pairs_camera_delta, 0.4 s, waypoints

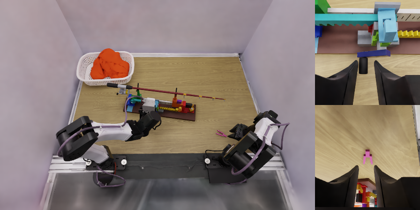R 398 158 930, -12 40 91, -49 78 -40, 28. L -44 55 969, 13 -51 85, 99 11 -9, 31. Camera 938, 1 -49 -87

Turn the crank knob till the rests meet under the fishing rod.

R: grip=+1 | L: position x=-6 y=+8 z=+6 rotation rx=-0.2 ry=-1.0 rz=+1.2 grip=+1
